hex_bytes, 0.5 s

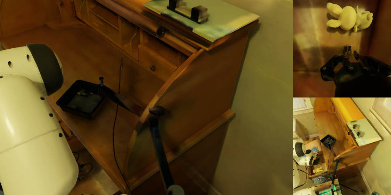R -341 979 558, 0 100 1, -78 0 -63, 37. Camera 1026, 0 68 74, 100 1 0

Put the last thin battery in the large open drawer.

7AA7BF1EE7D08483778E6
